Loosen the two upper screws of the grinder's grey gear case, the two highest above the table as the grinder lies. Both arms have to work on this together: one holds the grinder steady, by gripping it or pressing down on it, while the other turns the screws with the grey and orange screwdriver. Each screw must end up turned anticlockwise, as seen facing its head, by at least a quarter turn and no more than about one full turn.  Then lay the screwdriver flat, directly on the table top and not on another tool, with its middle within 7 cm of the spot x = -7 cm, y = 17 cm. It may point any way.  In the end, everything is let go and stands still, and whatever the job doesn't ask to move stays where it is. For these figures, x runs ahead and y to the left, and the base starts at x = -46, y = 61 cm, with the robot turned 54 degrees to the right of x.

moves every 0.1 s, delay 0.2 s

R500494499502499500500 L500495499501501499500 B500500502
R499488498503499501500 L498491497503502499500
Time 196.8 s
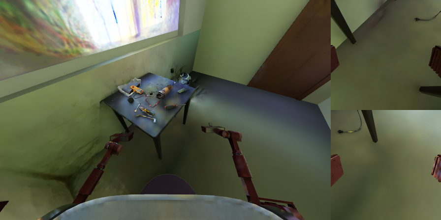C548 R604708376501576565600499499092e608654234 L407712362502573568600498499093e399654218 E500549

R499486497503499501500 L497490497503502499500
R499486498503498501500 L497491497503502498500
R500489498503498501500 L498492498503502499500
R500488498503499501500 L497492497502502499500
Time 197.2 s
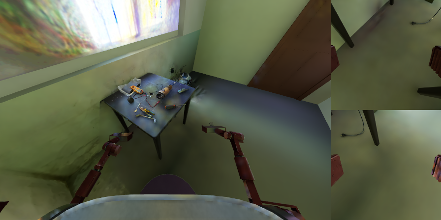C548 R603704375499573568600501501092e609654231 L408707361506570571600496496093e396654216 E500549

R499487497503499501500 L498490497503502498500
R499486498503498501500 L497490497503502499500
R500486498503498500500 L497490497503502499500
R500486498504499500500 L498489497503502498500
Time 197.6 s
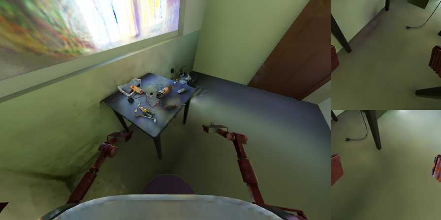C548 R603698374496570572600502503092e612654228 L408703361510566574599494491093e392653213 E500549

R499487497504499501500 L497490497503502499500
R499487497503498501500 L497490497503502499500
R500488498503498501500 L497492497503502499500
R499487498503499501500 L497492498503502499500
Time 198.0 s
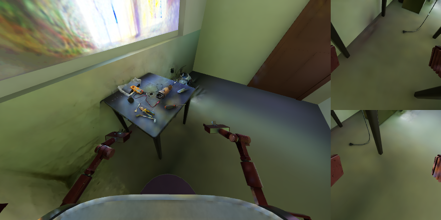C548 R603692373494566575600502506092e614654225 L408698360515562577599493487093e387651210 E500549

R499487497503499501500 L498491497503502498500
R499486497503498501500 L497489497503502498500
R499486497503498501500 L497490498503502499500
R499486498504498501500 L497490498503502499500
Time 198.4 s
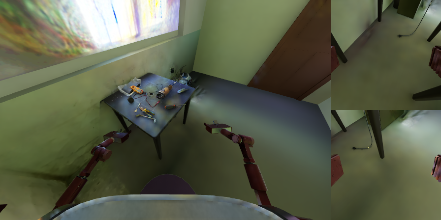C548 R603687372492562578600503508092e617653222 L408694359519558579598491482093e382649208 E500549

R499487497504498501500 L497490497503502499500
R499487497503499501500 L497489497503502499500
R500489498502499501500 L497491498502502499500
R499488498503498501500 L497492498502502499500
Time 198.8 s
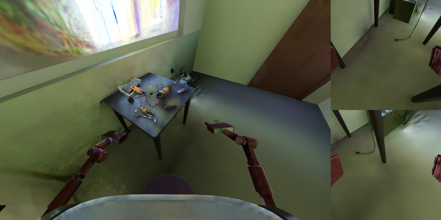C548 R603680371489557581599504511092e620652218 L408688358524553581597491477092e376647206 E500549

R499486497504498501500 L497490498503502498500
R500486497503499501500 L497489498503502498500
R499487497503498501500 L497489498503502499500
R499486498503498501500 L497489497503503499500
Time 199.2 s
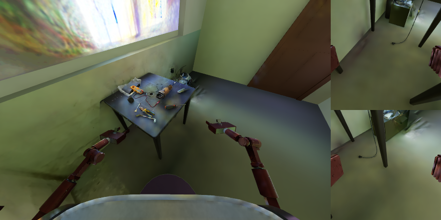C548 R603675370487553584599504513092e622652216 L408684357528550582596489473092e370644205 E500549

R499486497503499501500 L497490497503503499500
R499486497504498500500 L497490498504502499500
R499489497503498500500 L498491498503502499500
R499489498502499501500 L497491498502502499500
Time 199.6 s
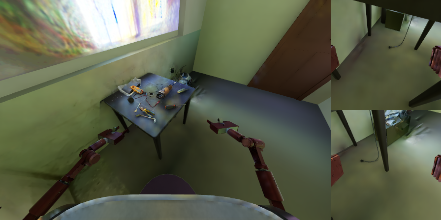C548 R603669369484549586599504516092e625651214 L407680356533545583594489468092e363640204 E500549

R498487498503498501500 L497489499503502499500
R499486497504498501500 L497489498503502499500
R499487497503498501500 L497489498503502498500
R498487497503498501500 L498489498504502498500
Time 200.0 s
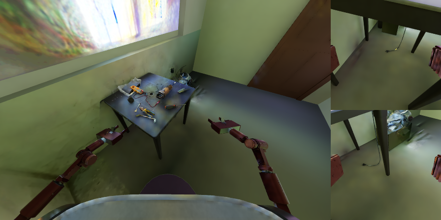C548 R603664368482545588598504518092e628649212 L407675356537541583593489464092e357636203 E500549

R499486497504499501500 L498488498504503499500
R499486497503499501500 L497489498503503499500
R499489498502498501500 L497491499502502499500
R499489498503498501500 L498490499503502499500
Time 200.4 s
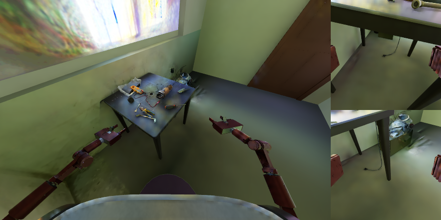C548 R603658367479540589598505521092e632648210 L407671354542536584591489460092e349630204 E500549

R498487497503498501500 L498488498504502499500
R498486497503498501500 L497489498503502499500
R499486497504498501500 L498488499503503499500
R499487497503498501500 L498488499503503499500
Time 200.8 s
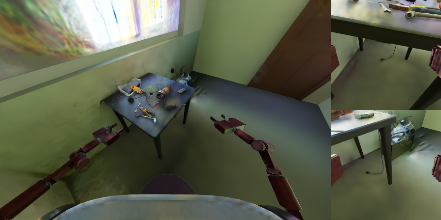C548 R603651366476535591597505524092e636646208 L407666353546531583589489455092e341622206 E500549

R499487497503498501500 L497488499504502499500
R499486497503499501500 L498488498504502499500
R499489497502499501500 L499490499503502499500
R498488497503498501500 L498489499503502499500
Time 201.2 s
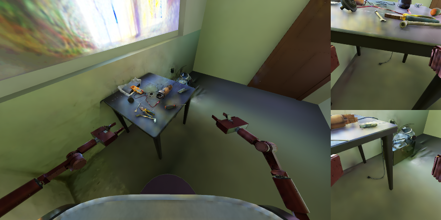C548 R603646365474530592597504526092e639644207 L407662352549526583587490451092e335616208 E500549

R498487497504498501500 L498488499503503498500
R499487497503498501500 L498488499503503498500
R499487497503498501500 L499487499504503499500
R499486497503498501500 L499488499504503499500
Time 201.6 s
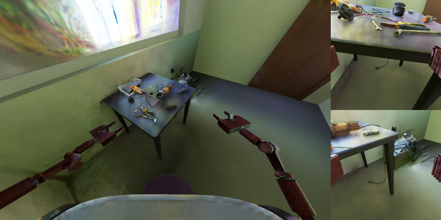C548 R604640364472525593596504528092e642642205 L407657351554521582584490447092e330609212 E500549

R498487496503498501500 L499488499503503499500
R498486497503498501500 L499487499503502499500
R498489497502499501500 L499489499503502499500
R499489497503499501500 L499490499503503499500
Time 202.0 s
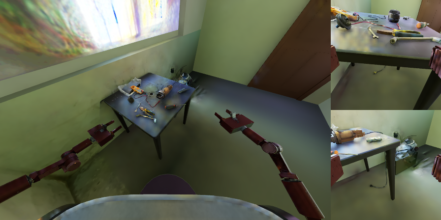C548 R604634363469520593595504531092e646639204 L407652351558516580582491443092e326603214 E500549

R499487497503498501500 L499488499504503499500
R498487497503498501500 L499487499504502499500
R499487497503498501500 L500488499503503498500
R499487497503498501500 L500487498503503498500
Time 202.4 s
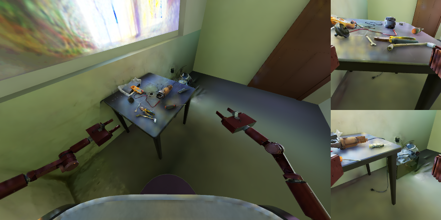C548 R603629362467515593595503533092e650637204 L407648350561511579579493440092e324599216 E500549

R498486497503498501500 L499487499504503499500
R498487496503498501500 L499488499504503499500
R499489497503498501500 L500489499503502499500
R499489497503498501500 L500490499503502499500
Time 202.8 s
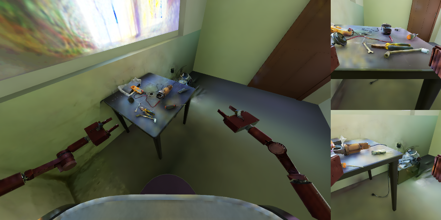C548 R603623361465510593594502535092e654634203 L407643349565506576576494436092e323596217 E500549

R498487497503498501500 L500489498503503499500
R498487497503498502500 L500487498503503498500
R499487497503498502500 L500487499504503498500
R499487496502498502500 L499488499504503499500
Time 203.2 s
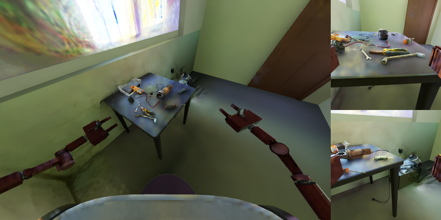C548 R603617360462505593593501538092e657631203 L407638348568502574574495433092e322594218 E500549

R499491497 L500492499
R498491498502499500500 L500491499502502499500
R498488497503498500500 L500489499503503498500
R499490498502498502500 L500491499503502499500
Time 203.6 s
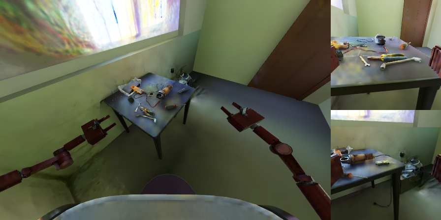C548 R603612359461501592592500539092e657631202 L406634347570497571571497430092e322593219 E500549

R499496499e495504499 L500495500
hold
hold
hold
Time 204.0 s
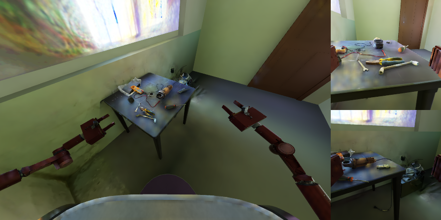C548 R603609358459498591591500541092e656632202 L406632347572495569569498428092e322592219 E500549

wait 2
L503498500501501500500e501502501
L513495500504503501500e502506505
L525491500508505502500e505512510
L537486500513507503500e507518515
L549481499517510505500e510523523
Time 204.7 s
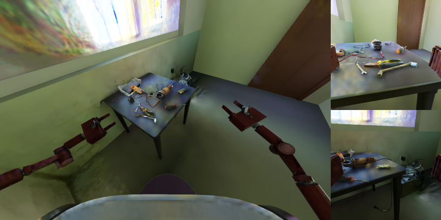C548 R603609358459498591591500541092e656632202 L411630347575492566566504425092e323596222 E500549

L561476496520513505500e513525530
L570472491525515506500e517526538
L578468486529517507500e520524546
L584466480532518507500e524521554
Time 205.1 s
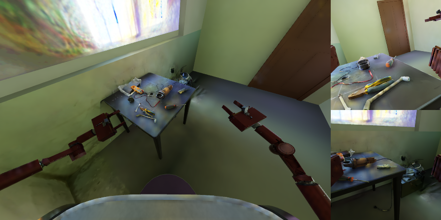C548 R603609358459498591591500541092e656632202 L433622345585482550553528420092e327604232 E500549

L588465471536520507500e528515561
L589469462539522508500e532507568
L586474455542524509500e536497572
L580481449546525509500e539486574
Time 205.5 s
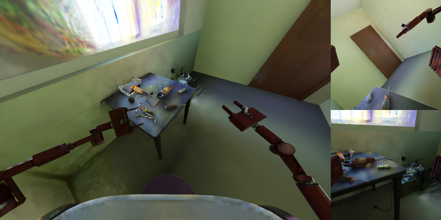C548 R603609358459498591591500541092e656632202 L469609333597477512525571435092e338611256 E500549

L572493445547526509500e542475573
L560506446547527510500e544464570
L547518452548528511500e546453564
L534529461548529512500e548445558
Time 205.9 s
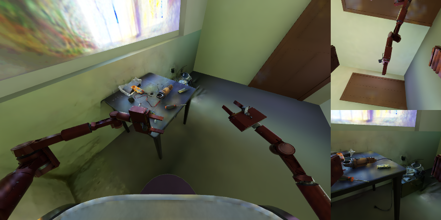C548 R603609358459498591591500541092e656632202 L502605311594500465498600493092e355603286 E500549

L519537474547529513500e548439548
L508541489545529513500e547435538
L497540505542527514500e546433529
L488536518540526516500e544433520
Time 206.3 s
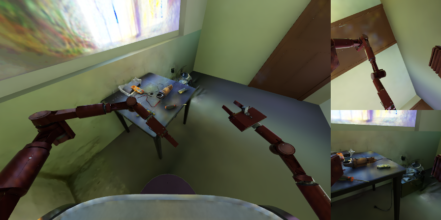C548 R603609358459498591591500541092e656632202 L513620296568549446494578562092e375581308 E500549

L483529530537524516500e542437512
L480520537532522515500e537443505
L479512541528519515500e534449500
L481506539524515513500e528458497
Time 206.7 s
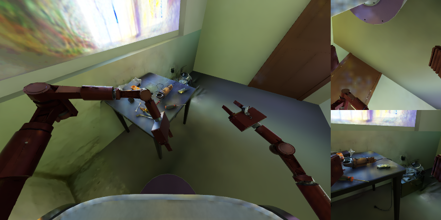C548 R603609358459498591591500541092e656632202 L508635306534588466512531594092e393554316 E500549

L484501534519512511500e523467495
L488498525513509509500e517476496
L493498515507505505500e510487497
L498499505503502501500e503495499
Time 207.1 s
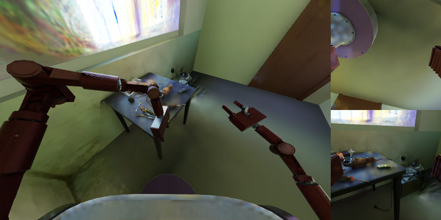C548 R603609358459498591591500541092e656632202 L499637322510599494531503595092e404537315 E500549

hold
hold
hold
hold
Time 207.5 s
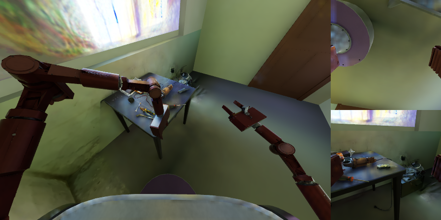C548 R603609358459498591591500541092e656632202 L499637324509600497533500594092e406534315 E500549

R502502500500501499500e501499499
R508506500499501497500e505495497
R517513500497501495500e511489496
R527519499495501493500e517482494
R536523499493501491500e522476493
R545526498491501489500e526470493
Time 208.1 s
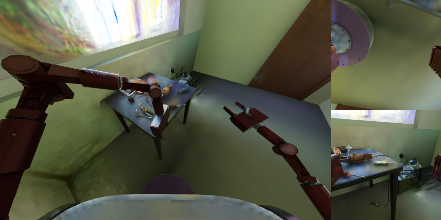C548 R608613358460503592592497540092e659628200 L499637324509600497533500594092e406534315 E500549

R552526496491502487500e529463492
R559523495490502485500e531455494
R563519494489501484500e532449497
R568512494489500482500e532443501
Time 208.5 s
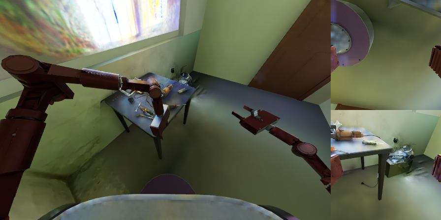C548 R632625356465525591591484539092e672611198 L499637324509600497533500594092e406534315 E500549

R568506495488500481500e531437506
R567496499488500481500e528432513
R563487502488498481500e524428519
R556478507488497480500e519425527
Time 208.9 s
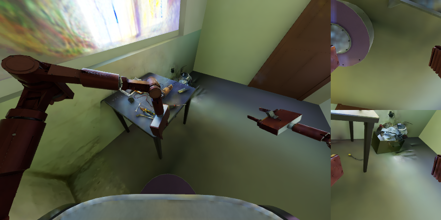C548 R657628354474546585585469542092e683589199 L499637324509600497533500594092e406534315 E500549

R545470513488496481500e513425535
R532464521489494481500e506426544
R516460531489493482500e499426553
R502459536489492482500e490431560
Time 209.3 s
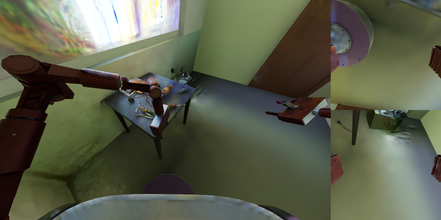C548 R680618358487566574572455553092e690558212 L499637324509600497533500594092e406534315 E500549

R483461544490490484500e482439566
R463466548490488485500e473447572
R445476550490487487500e465455575
R428483550490486489500e457465577
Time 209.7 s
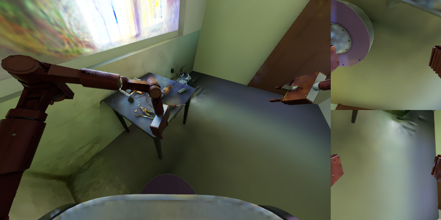C548 R676600377497580560548449571092e683529242 L499637324509600497533500594092e405534315 E500549

R414494546490485490500e451475577
R402504540490484492500e445485574
R392514531489483494500e440495571
R384522521488483496500e437503566
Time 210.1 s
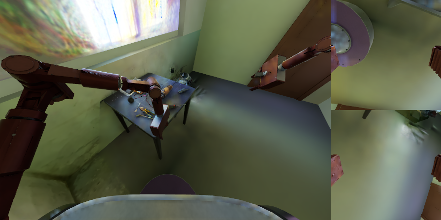C548 R646596395498588548527454585092e667517270 L499637324509600497533500594092e405534315 E500549

R381530511488483497500e434511559
R379534499488483499500e434517551
R383536488488485500500e435521543
R387537479489485501500e436524535
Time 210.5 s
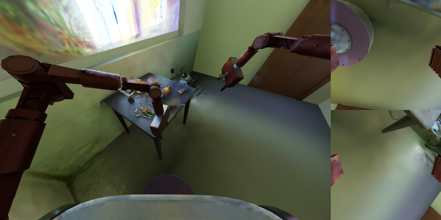C548 R591607402491595529499471596092e637520298 L498637324509600497533500594092e405534315 E500549

R393536470489485502500e439525528
R401534464488487502500e442527522
R412530461489489502500e446526516
R422526460490489502500e453523510
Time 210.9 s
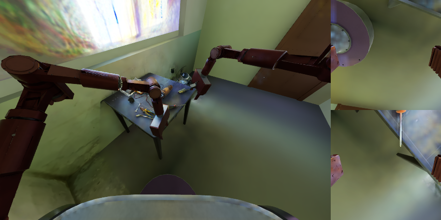C548 R551620392486598512481485597092e614528311 L498637324509600497533500594092e405534315 E500549

R434521461491490502500e459521507
R446518464493493502500e467518504
R458513471494494502500e474514502
R471509479495495501500e480511501
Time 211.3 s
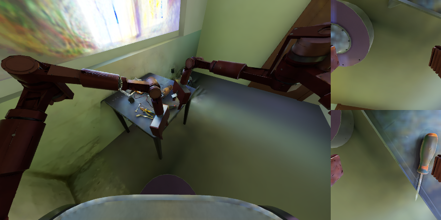C548 R519631376482598496467498594092e595538315 L498637324509600497533500594092e405534315 E500549

R483505487498498501500e489506500
R494502495e498502500
hold
hold
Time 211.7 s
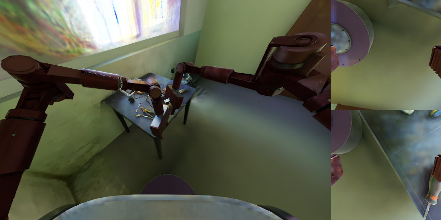C548 R508634367481598489462503592092e588542316 L499637324509600497533500594092e405534315 E500549

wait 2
B504496503
B507492506
B510489509
B512486510
B513485512
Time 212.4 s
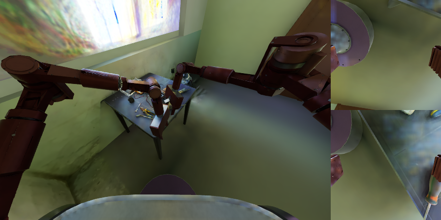C548 R508634368481597489462503592092e588542316 L499637324509600497533500595092e406534315 E500549

B513485512
B514485513
B514485513
B514485513
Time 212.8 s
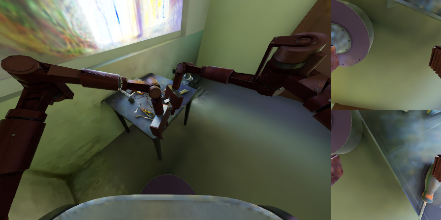C548 R505632367481597489462503592092e585540316 L496635324509600497532500595092e403533314 E500549

B513485512
B513485512
B513485512
B513485512
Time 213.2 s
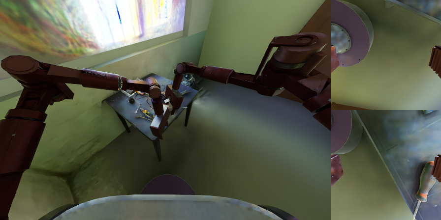C548 R505631371481597489462503592092e585539320 L495634327509600497532500595092e402531318 E500549

B513485512
B513485513
B513485513
B513485513
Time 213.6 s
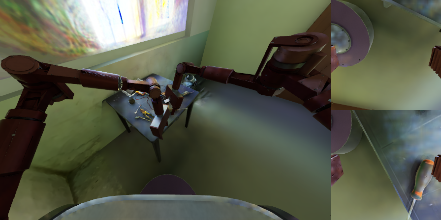C548 R504628369481597489461503592092e584536318 L495631325509600497532500595092e402529315 E500549

B513485512
B513485512
B513485512
B514485512
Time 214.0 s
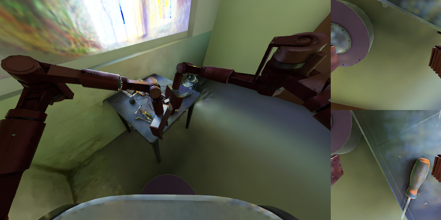C548 R508630365481597489462503592092e588538314 L498632322509600497532500595092e405530312 E500549

B514485513
B514485513
B513485513
B513485512
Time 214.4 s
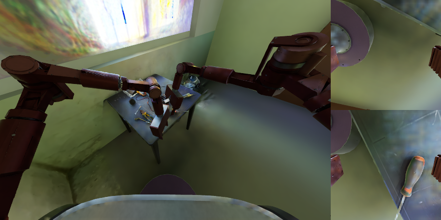C548 R505630369481597489462503592092e585538318 L495632326509600497533500594092e402530317 E500549

B513485512
B513485512
B513485512
B513485513
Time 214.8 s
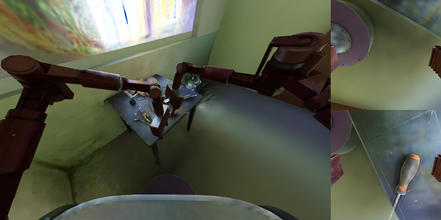C548 R503630368481597489461503592092e584538317 L494633324509600497532500595092e401530315 E500549

B513485513
B513485512
B513485512
B513485512
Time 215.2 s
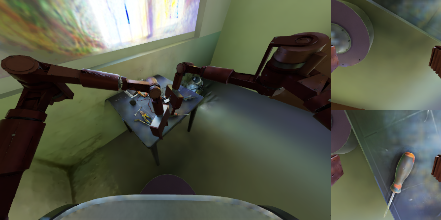C548 R505634367481597489462503592092e585542316 L495637324509600497533500594092e402534315 E500549

B513485512
B513485513
B513484513
B513484513
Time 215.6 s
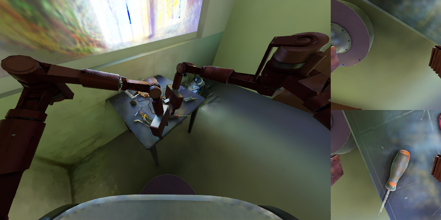C548 R503633366481597489461503592092e583542315 L494636323509600497532500595092e401534313 E500549

B513484512
B513485512
B513485512
B513485512
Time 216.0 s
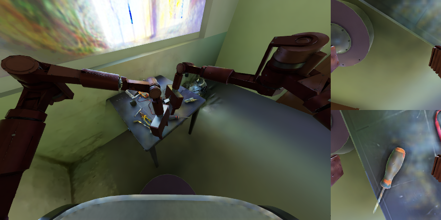C549 R505633366481597489462503592092e585542315 L495636323509600497533500595092e402534314 E500549

B513485513
B513485513
B513485512
B513485512
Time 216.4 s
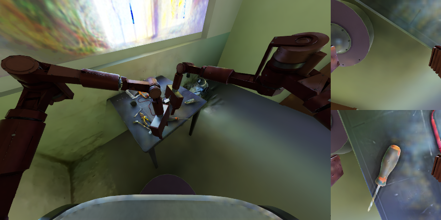C548 R500634370481597489462503592092e580542318 L491637326509600497533500594092e398535317 E500549

B513485512
B513485512
B513485513
B513485513
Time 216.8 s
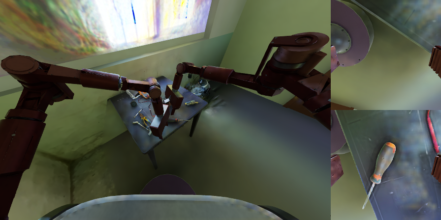C548 R505630370481597489462503592092e585538319 L496633327509600497533500595092e403531318 E500549

B513484513
B513484512
B514484512
B514485512
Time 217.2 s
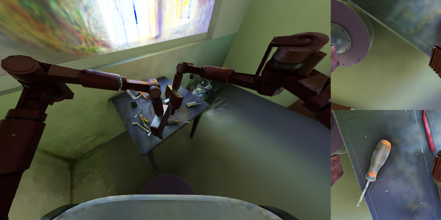C548 R509629365481597489461503592092e589537314 L499631321509600497532500595092e406529311 E500549

B514485512
B513485513
B513485513
B513485513
